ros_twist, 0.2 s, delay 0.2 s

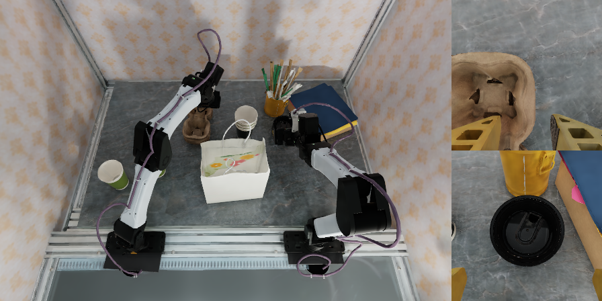R 387 -254 113, 75 9 -66, 13 -99 1, 93. L 521 58 124, 49 -3 -87, -7 -100 0, 33. Camera -176 -15 970, 49 1 -87, 0 -100 -1

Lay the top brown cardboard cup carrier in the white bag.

right_twist: {linear: {x: 0.000, y: 0.000, z: 0.000}, angular: {x: 0.00, y: 0.00, z: 0.00}}
right_gripper: {position: 0.093}
left_twist: {linear: {x: 0.005, y: -0.001, z: -0.035}, angular: {x: 0.00, y: 0.00, z: 0.00}}
left_gripper: {position: 0.034}
